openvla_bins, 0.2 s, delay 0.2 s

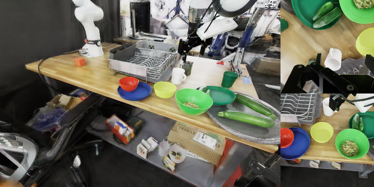R 242 -164 623, 14 65 75, -93 35 -13, 89. Camera 404, 2 -84 -55

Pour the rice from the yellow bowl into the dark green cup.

128 128 128 128 128 128 254
